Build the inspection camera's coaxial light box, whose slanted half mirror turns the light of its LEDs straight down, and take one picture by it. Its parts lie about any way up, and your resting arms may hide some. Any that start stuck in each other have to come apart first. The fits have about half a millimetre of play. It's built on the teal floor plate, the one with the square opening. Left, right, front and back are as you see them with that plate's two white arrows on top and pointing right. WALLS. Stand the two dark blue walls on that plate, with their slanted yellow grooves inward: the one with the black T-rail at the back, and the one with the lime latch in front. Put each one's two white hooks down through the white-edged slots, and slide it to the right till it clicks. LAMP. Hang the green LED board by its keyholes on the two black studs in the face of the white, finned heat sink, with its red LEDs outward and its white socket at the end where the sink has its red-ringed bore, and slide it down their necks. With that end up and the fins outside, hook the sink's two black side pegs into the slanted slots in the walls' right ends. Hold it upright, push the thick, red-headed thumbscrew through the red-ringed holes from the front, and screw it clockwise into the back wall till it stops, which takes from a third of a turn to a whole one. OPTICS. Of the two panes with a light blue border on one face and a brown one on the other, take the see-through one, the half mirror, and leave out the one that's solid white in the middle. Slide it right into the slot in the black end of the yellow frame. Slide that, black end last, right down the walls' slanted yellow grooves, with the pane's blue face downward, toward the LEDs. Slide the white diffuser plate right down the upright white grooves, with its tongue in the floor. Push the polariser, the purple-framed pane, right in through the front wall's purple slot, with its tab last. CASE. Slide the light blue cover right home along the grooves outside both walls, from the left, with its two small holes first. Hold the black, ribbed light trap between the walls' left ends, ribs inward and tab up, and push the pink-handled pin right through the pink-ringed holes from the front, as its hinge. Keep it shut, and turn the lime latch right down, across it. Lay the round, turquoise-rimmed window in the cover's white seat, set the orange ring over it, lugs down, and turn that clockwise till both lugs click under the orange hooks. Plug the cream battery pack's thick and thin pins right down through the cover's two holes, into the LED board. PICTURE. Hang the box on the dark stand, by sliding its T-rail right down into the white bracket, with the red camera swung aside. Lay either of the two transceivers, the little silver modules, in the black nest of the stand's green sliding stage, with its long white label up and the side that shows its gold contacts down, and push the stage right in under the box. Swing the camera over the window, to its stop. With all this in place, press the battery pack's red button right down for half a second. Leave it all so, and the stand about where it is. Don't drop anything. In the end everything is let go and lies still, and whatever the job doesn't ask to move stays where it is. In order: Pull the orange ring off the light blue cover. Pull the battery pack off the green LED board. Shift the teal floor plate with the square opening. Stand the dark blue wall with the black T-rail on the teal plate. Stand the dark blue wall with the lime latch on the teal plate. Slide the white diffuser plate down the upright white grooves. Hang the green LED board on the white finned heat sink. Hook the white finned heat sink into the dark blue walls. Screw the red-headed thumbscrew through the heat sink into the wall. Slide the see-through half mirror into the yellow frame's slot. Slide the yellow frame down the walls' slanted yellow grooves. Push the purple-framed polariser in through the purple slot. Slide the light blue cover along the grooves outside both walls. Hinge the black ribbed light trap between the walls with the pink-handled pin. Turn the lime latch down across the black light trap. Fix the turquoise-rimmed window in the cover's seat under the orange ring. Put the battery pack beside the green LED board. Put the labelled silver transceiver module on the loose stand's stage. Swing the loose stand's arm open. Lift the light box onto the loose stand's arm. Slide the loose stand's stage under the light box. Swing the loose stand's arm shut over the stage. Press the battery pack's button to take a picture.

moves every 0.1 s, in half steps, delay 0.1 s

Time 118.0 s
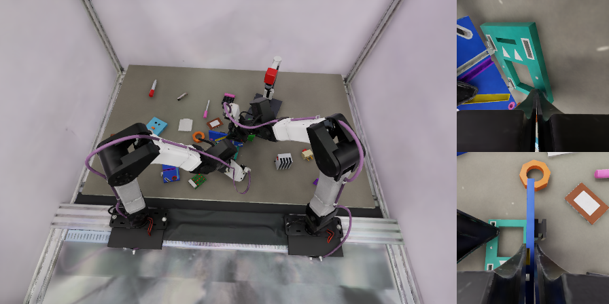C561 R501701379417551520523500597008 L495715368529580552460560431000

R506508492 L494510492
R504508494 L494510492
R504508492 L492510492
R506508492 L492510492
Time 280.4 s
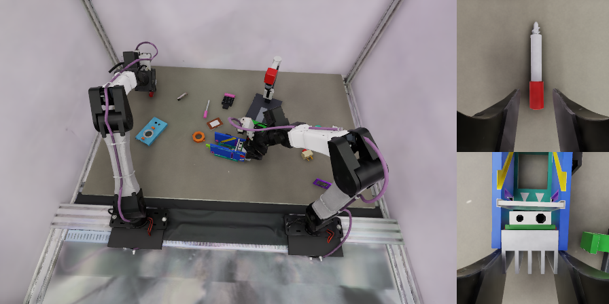C561 R522707366433572518526501596049 L412712453506574567600499493040

L498524504
L498526504
L498526502
L498522502
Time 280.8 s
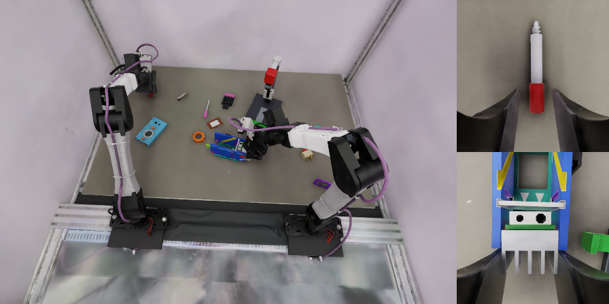C561 R522707366433572518526501596049 L412714453506573568600499493040

L498516500
L498512502
L498508502
L498508502
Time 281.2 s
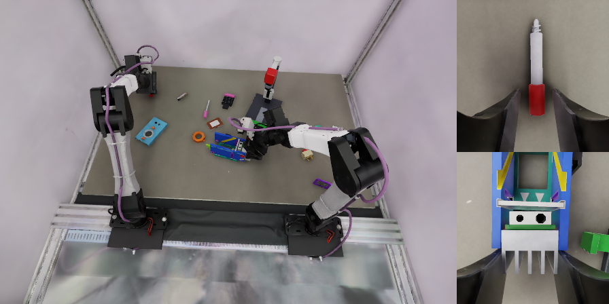C561 R522707366433572518526501596049 L412715453506573568600499493040

L498508500
L500508500
L500508500
L502506500
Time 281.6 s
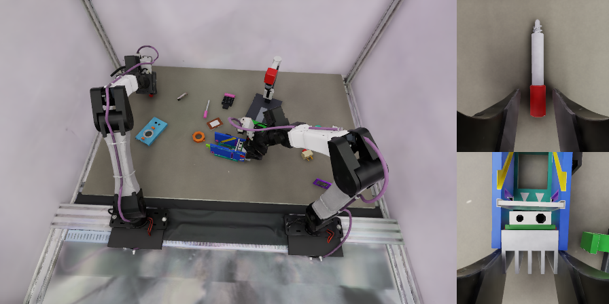C561 R522707366433572518526501596049 L412716453505573568600499493040

hold
hold
hold
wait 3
L502502498500502502467
